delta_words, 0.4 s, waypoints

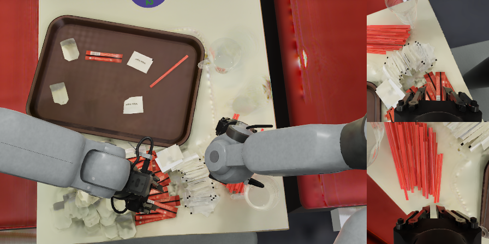R 135 1206 339, 16 87 46, -93 -2 37, 15. L -56 1192 153, 35 94 -6, -28 4 -96, 35. Camera 1260, 0 96 27, 100 0 0

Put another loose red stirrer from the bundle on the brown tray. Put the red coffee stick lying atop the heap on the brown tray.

R right 5 down 10 near 6 ccw 1 tipright 1 open 1 L right 4 down 13 near 12 cw 1 close 1
